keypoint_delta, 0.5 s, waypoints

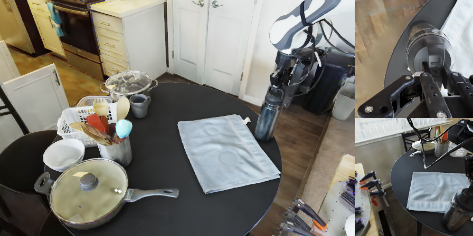R 406 552 848, 0 100 0, -76 0 -65, 20. Camera 823, -1 64 77, 100 1 0

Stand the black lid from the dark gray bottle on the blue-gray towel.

R501441496485499486514499512
